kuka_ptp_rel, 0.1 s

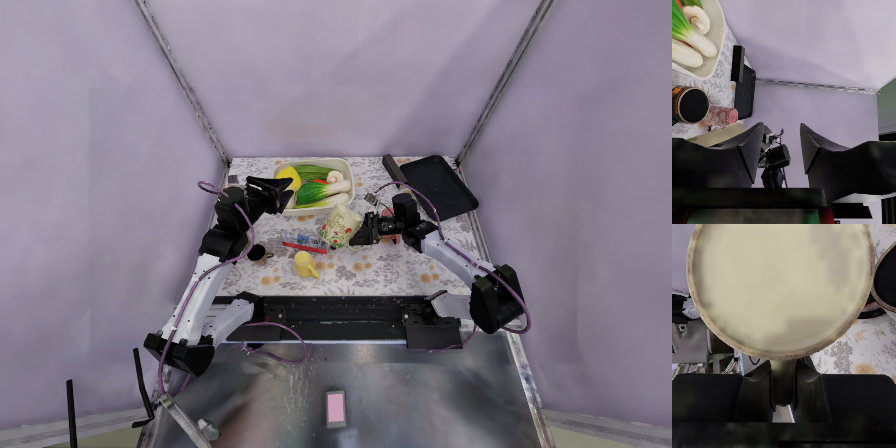R joints 27 73 45 -5 -55 28, 201 -32 214, 6 95 -30, 56 -29 -78, 13. L joints -17 51 59 -19 7 -88, 291 161 380, 90 -39 -19, 16 -10 98, 45. Camera -181 11 972, 51 1 -86, 1 -100 -1

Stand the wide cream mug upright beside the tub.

R: PTP_REL {A1 0.11, A2 1.37, A3 -0.46, A4 7.02, A5 0.13, A6 8.10}
R: GRIP(0.0)
L: GRIP(46.4)
